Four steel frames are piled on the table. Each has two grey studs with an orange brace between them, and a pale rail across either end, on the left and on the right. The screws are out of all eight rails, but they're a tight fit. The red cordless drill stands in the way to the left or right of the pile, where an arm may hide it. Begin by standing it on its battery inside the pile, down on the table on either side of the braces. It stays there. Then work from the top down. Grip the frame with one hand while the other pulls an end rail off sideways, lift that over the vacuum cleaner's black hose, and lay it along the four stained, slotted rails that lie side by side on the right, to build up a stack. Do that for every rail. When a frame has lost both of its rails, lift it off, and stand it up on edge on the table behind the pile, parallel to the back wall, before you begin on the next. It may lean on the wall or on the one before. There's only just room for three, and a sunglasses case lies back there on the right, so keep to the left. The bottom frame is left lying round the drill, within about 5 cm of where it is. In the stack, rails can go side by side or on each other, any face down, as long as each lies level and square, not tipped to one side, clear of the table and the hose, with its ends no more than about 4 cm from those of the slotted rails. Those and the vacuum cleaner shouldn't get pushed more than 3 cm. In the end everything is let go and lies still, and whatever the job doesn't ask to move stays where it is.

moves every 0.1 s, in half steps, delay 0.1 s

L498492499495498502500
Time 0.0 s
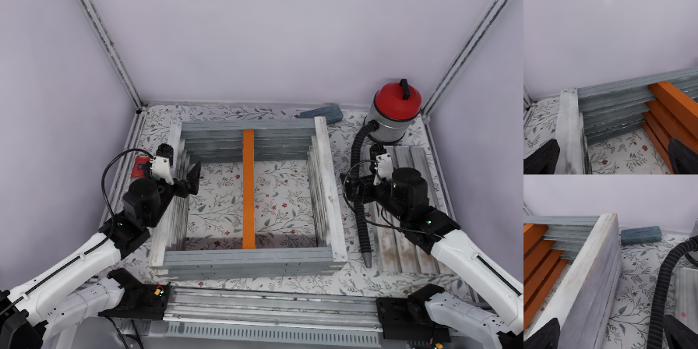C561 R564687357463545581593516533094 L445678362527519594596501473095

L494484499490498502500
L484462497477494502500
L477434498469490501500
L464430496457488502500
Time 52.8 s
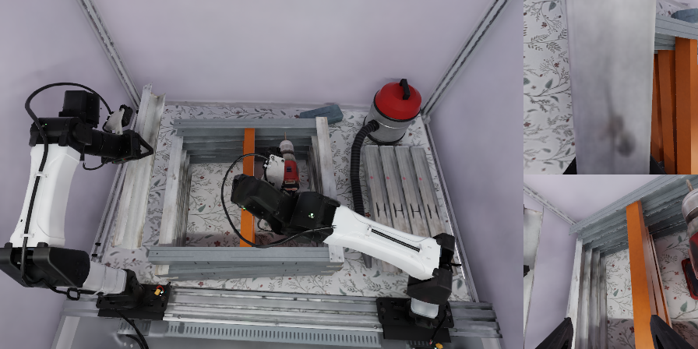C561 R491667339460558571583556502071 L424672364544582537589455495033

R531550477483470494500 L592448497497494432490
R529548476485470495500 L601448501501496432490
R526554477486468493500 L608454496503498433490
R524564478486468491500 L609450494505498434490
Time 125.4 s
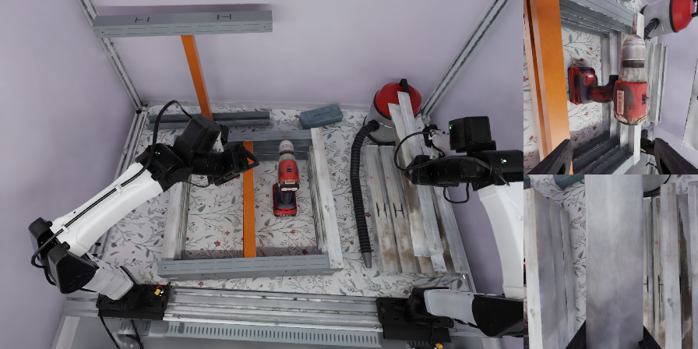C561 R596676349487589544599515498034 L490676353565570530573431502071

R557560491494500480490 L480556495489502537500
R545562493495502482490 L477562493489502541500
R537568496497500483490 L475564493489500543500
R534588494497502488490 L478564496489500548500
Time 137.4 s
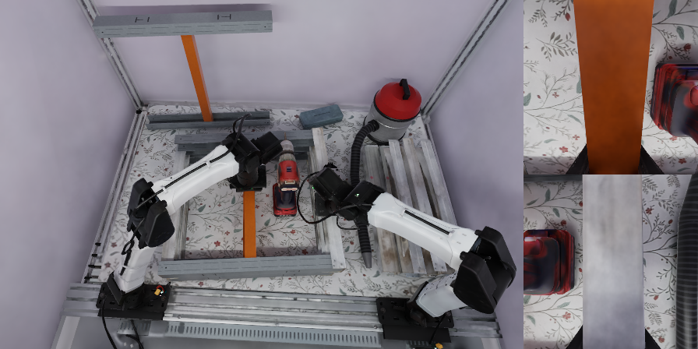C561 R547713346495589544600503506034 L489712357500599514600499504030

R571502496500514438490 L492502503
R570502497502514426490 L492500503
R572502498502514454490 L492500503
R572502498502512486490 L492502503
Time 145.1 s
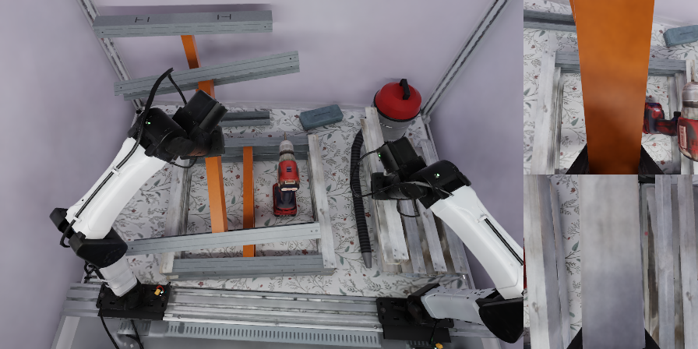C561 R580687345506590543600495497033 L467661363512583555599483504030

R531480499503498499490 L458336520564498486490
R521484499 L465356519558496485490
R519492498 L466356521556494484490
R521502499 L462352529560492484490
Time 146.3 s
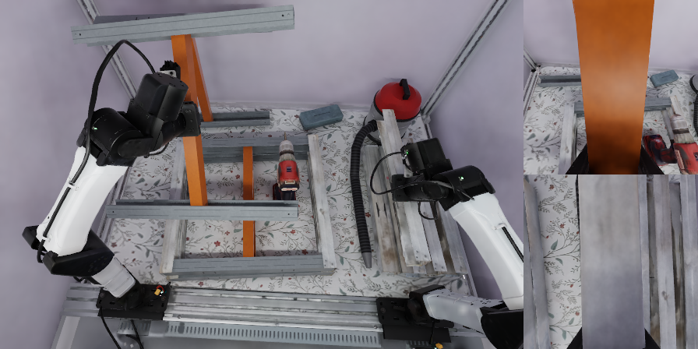C561 R592688345508590543600493497033 L458637369514559579599486492030

R503516508505500503490 L460342539567488481490
R503512508 L463352531563488479490
R507520508 L458338542569486480490
R502510510 L464356529560486480490
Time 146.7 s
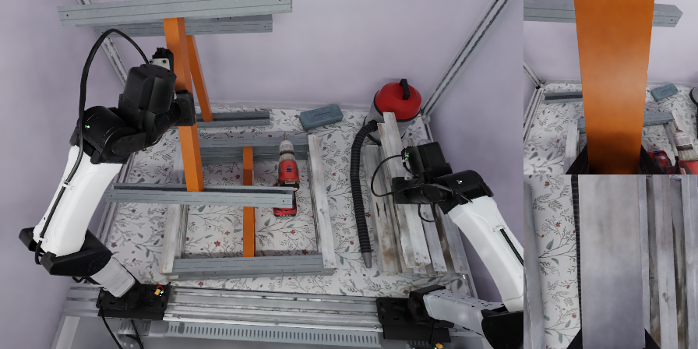C561 R593691344508590543600493496033 L456630374514550585599487491030

R499518511 L464356545566486482490
R496524509 L459354558571484485490
R495518511 L464364549565484484490
R495512511 L466364535561486482490
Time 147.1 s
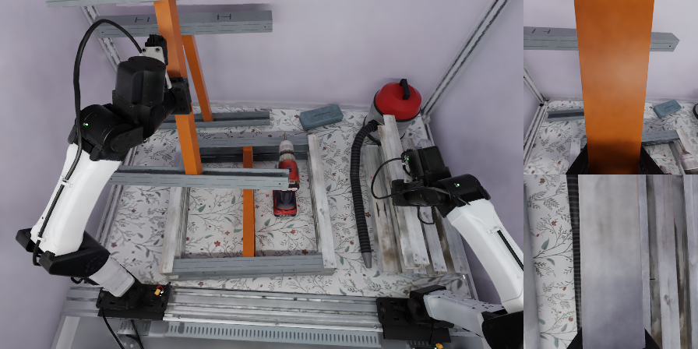C561 R594695344508590543600493496033 L453625381512540591599490491030

R496510514 L469360543566484482490
R497518512 L468364562572484483490
R498524510 L463370573573482486490
R496524509 L464388582575480487490
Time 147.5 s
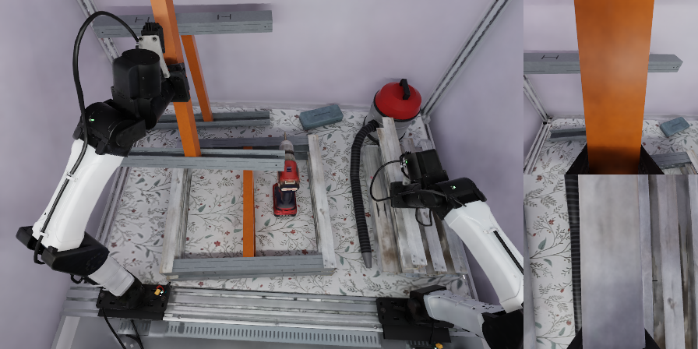C561 R595699344508590543600493496033 L451621389510528595599492492030

R494522513 L470398583577482487490
R494522513 L477410582576484489490
R492522512 L479428574571486489490
R495522511 L478434565570488488490
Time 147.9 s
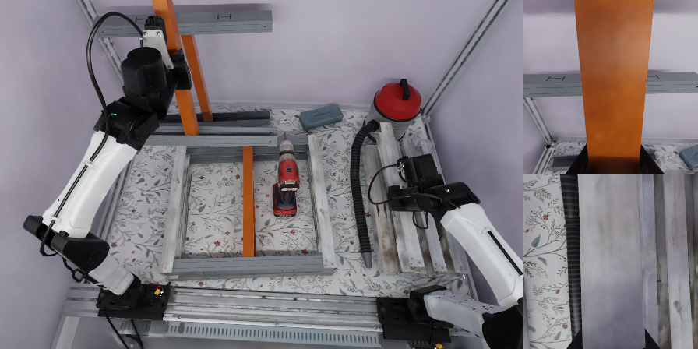C561 R595704344508590543600493496033 L449624403504514599600497497030

R494522513505500503490 L480438552570490487490
R492524512 L481440540569492486490
R494524513505498503490 L485442533567494485490
R494524513 L484442524564494486490
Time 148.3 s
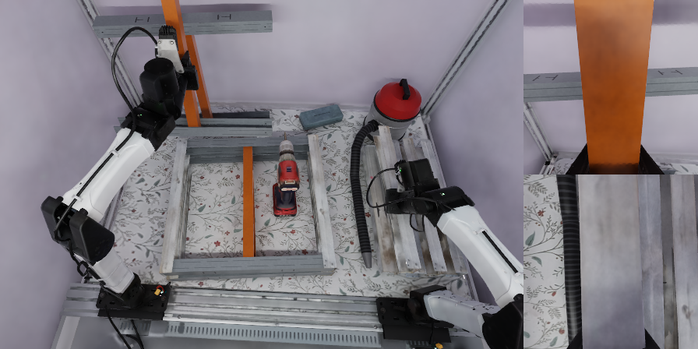C561 R595708344508590543600493496033 L448636415500506600600502500030

R494524513 L484446519562496485490
R494524513 L484450515560496484490
R494524513 L483454512558498485490
R494526513 L483460508553498485490
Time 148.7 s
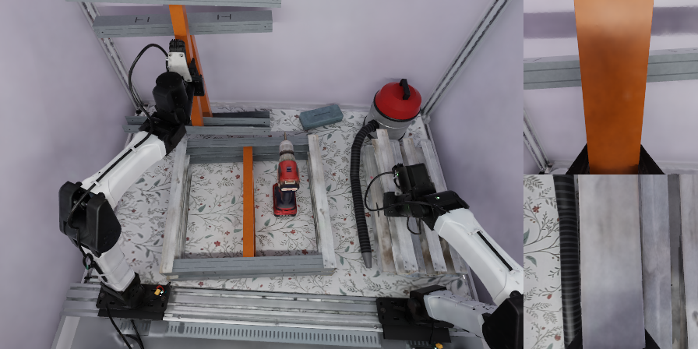C561 R595713344508590543600493497033 L449647422499500600600505501030

R494528513 L484462501552498484490
R493530514 L483464499550498484490
R494532513 L485466495547498485490
R494532513 L484468492545500484490
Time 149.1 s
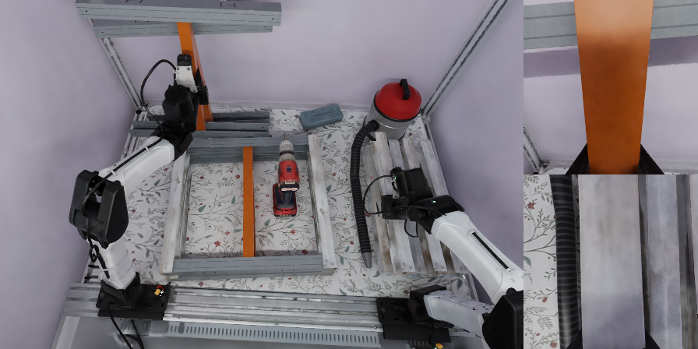C561 R595717344508589544600493497033 L449661427499498600600506501030

R494534513 L483468490543500485490
R494526513 L483442485543500483490
R494520513 L483434485542498482490
R492516512 L483426483542498480490
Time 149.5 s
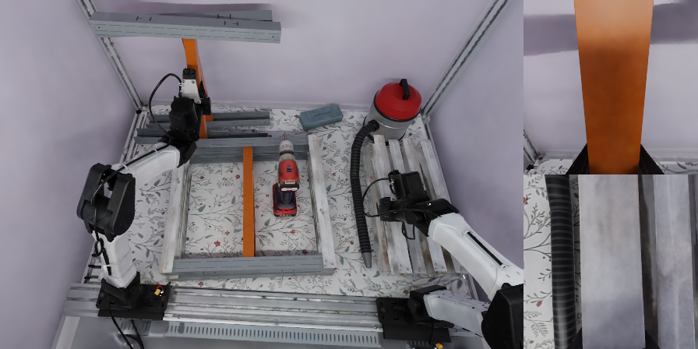C561 R595721344507589545600493497033 L448674428499501600600507501030

R493516510 L483428483542498480490
R494518508 L483438483540498481490
R495518506 L484442486536498484490
R495516506 L484446486534498485490
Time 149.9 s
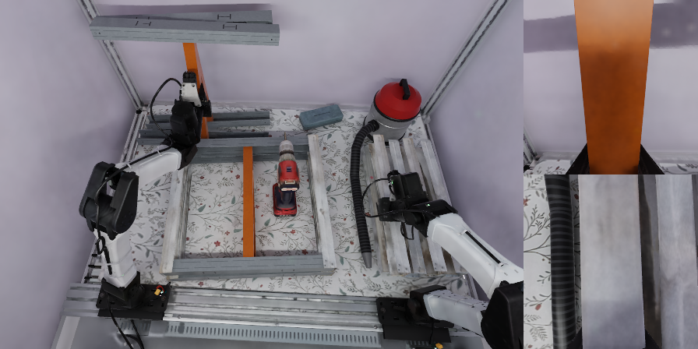C561 R595722345507589545600494496033 L448675428499498600600505501030

R495512506 L484442486533498487490
R495514506 L484444486530500488490
R495518506 L486448487529500489490
R496520505 L486452487527498490490
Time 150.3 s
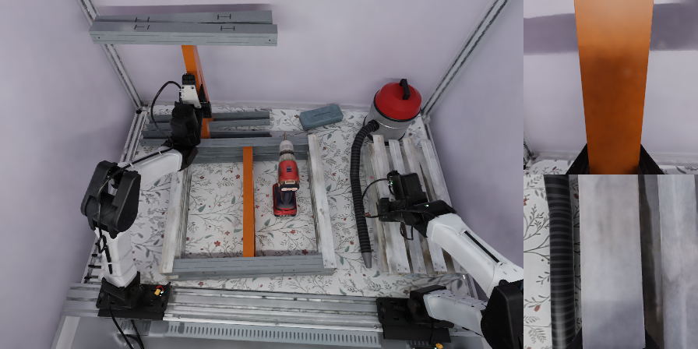C561 R595723345507589546600494496033 L448677428499496600600503501030

R496522505 L488458488527498490490
R496520505 L489458486526498492490
R495514506 L489456486526498492490
R495512506 L489454486525498494490
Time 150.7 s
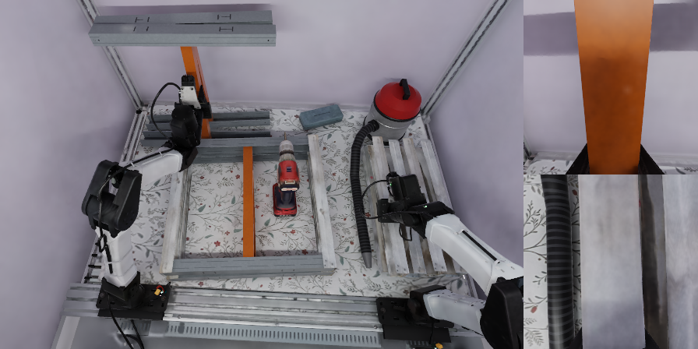C561 R595725345507589545600494496033 L448677428499495600600502501030

R495508506 L489454486525498494490
R495510506 L489452486525498494490
R495510506 L489452486525498494490
R496508505 L490452489522498495490
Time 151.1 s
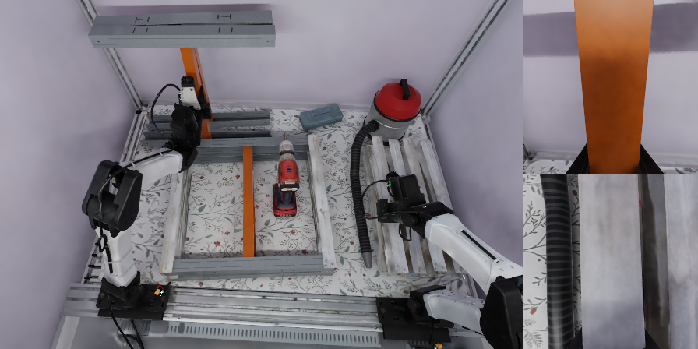C561 R595725345507589545600494497033 L447678428499494600600501501030

R496504503 L491450491522498495490
R496498503 L491450491520498496490
R499498502 L493452492520498496490
R499498502 L492454494518498495490
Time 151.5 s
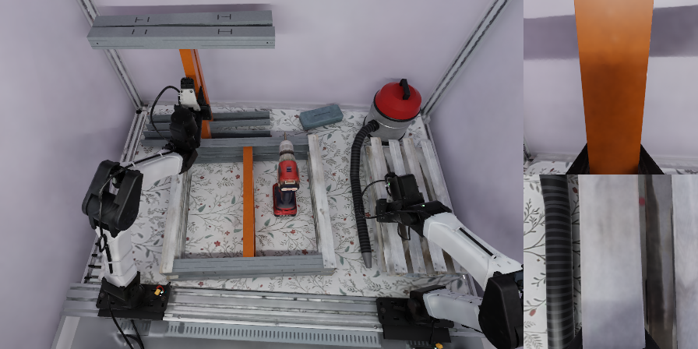C561 R594726346507589545600494497033 L447678428499492600600501501030

L494456495516498494490
L495460496513500491490
L498466495511500490490
L502470496509502491490
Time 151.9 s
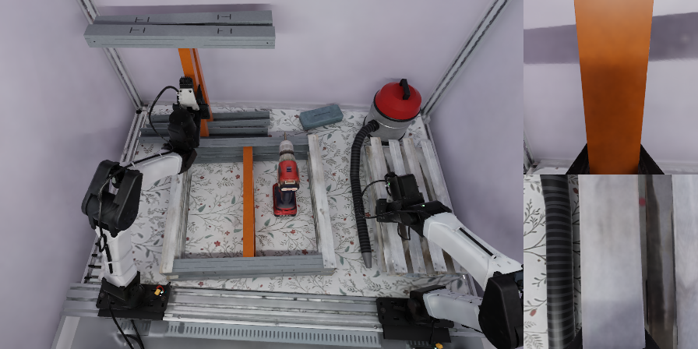C561 R594726346506589545600494497033 L446675427498489599600503502030

L502476496506502492490
L502482496505502494490
L501486498503502495490
L501488498
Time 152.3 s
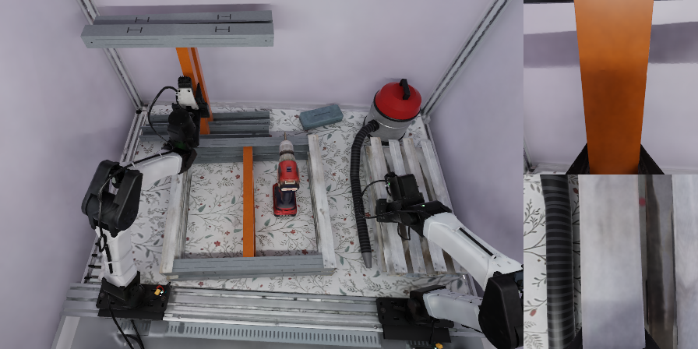C561 R594726346506589545600494497033 L446674427498486599600501502030

L501490498
L501490498
L501490498
L501490498
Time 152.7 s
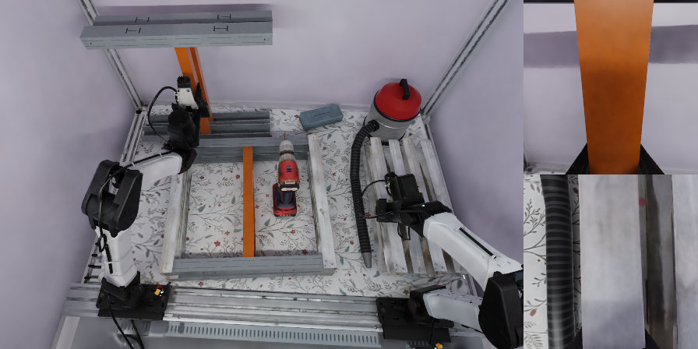C561 R594726346506589545600494497033 L446674427498486599600499502030

L501490498
L501490498
L501492498
L503504504
L503516508497500501490
L502518510
L503520517
L504522524
L503522526
L505526531
L504540535496502503490
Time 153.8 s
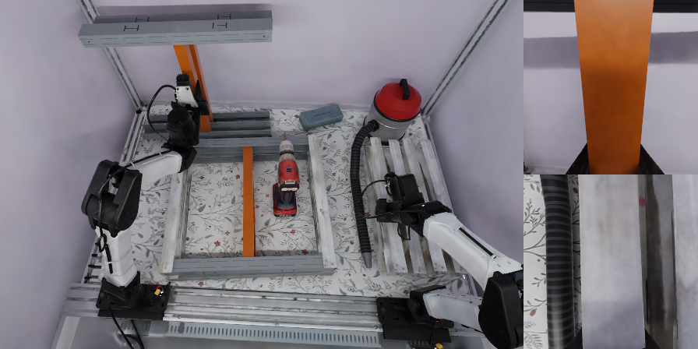C561 R594726346507589545600494497033 L446671428498484599600498502030

L505550536494502504490
L505556536494502504490
L507552532494502504490
L509544528494502504490
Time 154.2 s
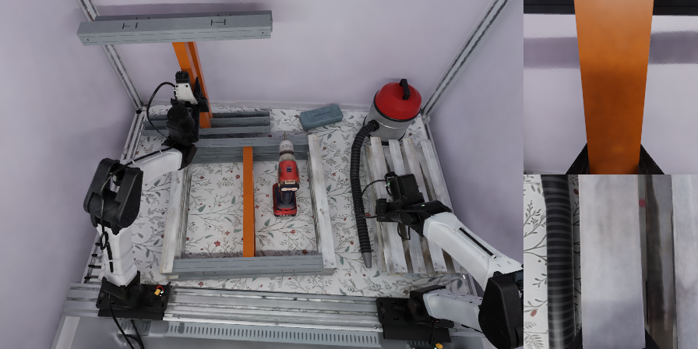C561 R594726346506589545600494497033 L445671430498483598600498502030

L509538524
L508536521
L509542519494502504490
L507544519494502504490
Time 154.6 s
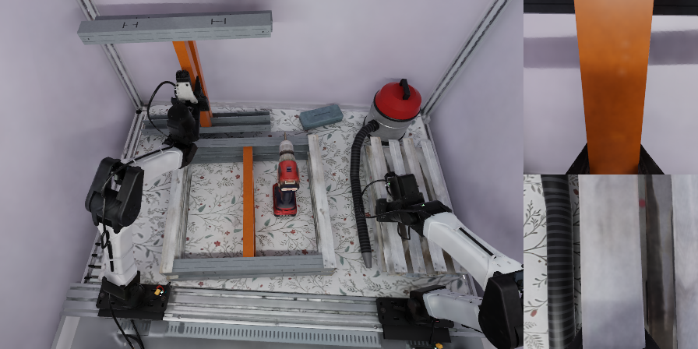C561 R594726346506589545600494497033 L446670431498482598600498502030

L508542517494502504490
L506532511495502502490
L504516506
L501506503
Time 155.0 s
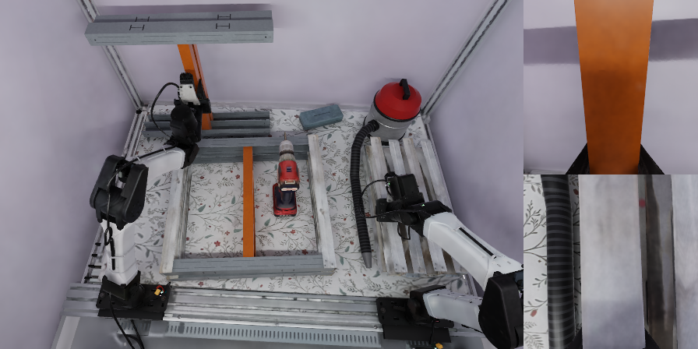C561 R594726346506589545600494497033 L446676433498485599600500502030

L501494498
L499488497
L499488497
L499488497
L499488497
L499488497
L499490497
L499490497
L499490497
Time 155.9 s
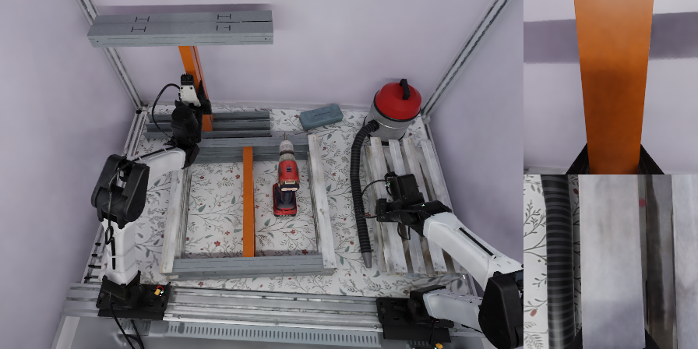C561 R594726346506589545600494497033 L447677433499486599600500501030

L499490497
L499490497
L499490497
L499490497
L499492497
R500508500 L501498498
R500518500502502501490 L504506500499500502490
R500526500 L504510500
R500532500 L506514501
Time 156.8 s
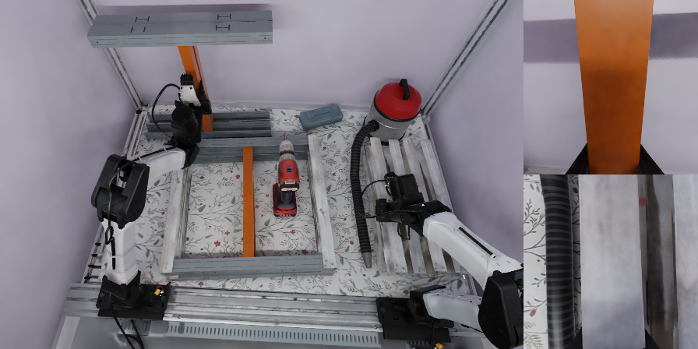C561 R594726346506589545600494497033 L447677433499486599600499501030

R500532496 L505516503496500503490
R502526492 L505520503
R502518492502502501514 L505520503496500503537
R501514494504502502512 L505520503496500503537
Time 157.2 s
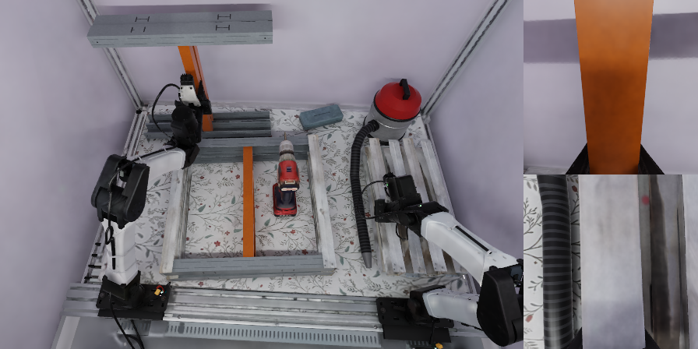C561 R594728347506589545600494497033 L447677433499486599600499501033

R502516492502502501510 L505522503496500505531
R503518484 L506564505481500509500
R505518480 L506594510472500513500
R502512486 L508598511472500513500
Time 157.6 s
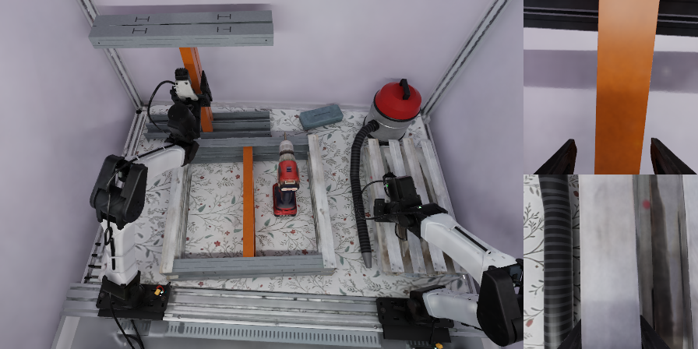C561 R594729347506588547600495497044 L446667433498475597600494500064

R502504492 L506596510472500513500
L506588510474500512500
L506570510480500510500
R501482498 L506548492486500507500
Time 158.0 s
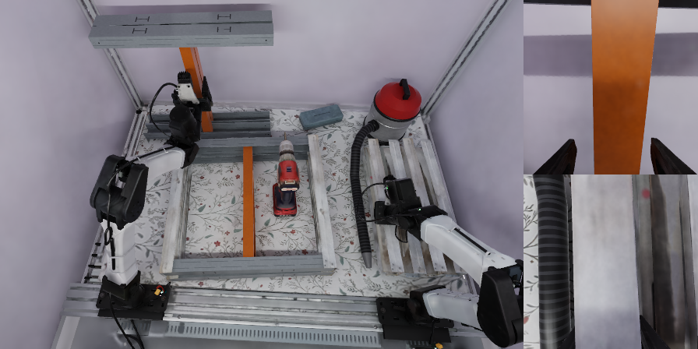C561 R594730346506588546600495496044 L446674433499482598600497501064

R501468498 L506532474491500505500
R502438496498500499513 L504510453495500502506
R502412501499500497513 L501478441503498499506
R500400504501500498509 L500440434511498496500
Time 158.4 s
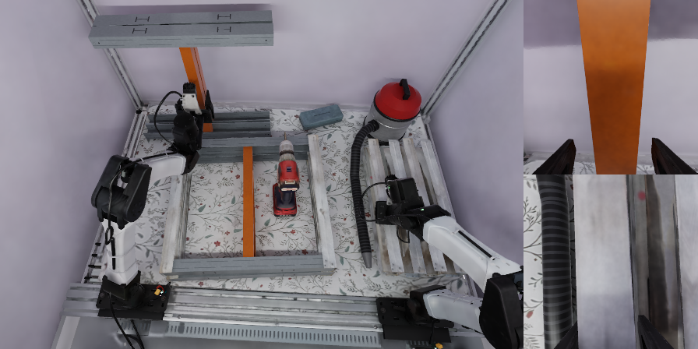C561 R594726345506588547600496495052 L447687430500494600600502500067

R493402497496500498507 L496412429515498492500
R487412485492500498507 L489404429515496492500
R482418483490498498505 L486414431513494491500
R462426478492498498500 L482430434502494490500
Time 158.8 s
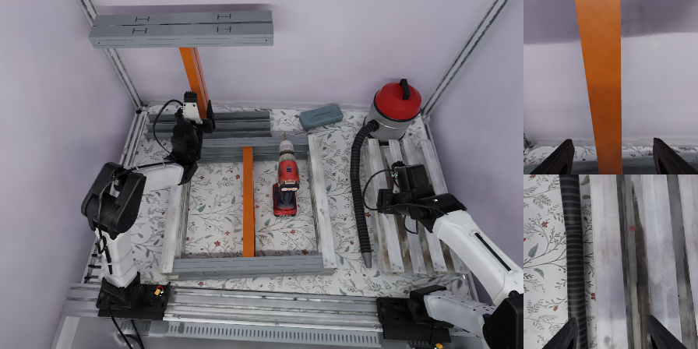C561 R593711348506587550600497495063 L448685420502496600600503498069

R449432476492498498500 L480446435491494491500
R439440476492500498500 L477456436482496491500
R436444476494502499500 L476464438476496489500
R434454476495504497500 L476474438472496489500
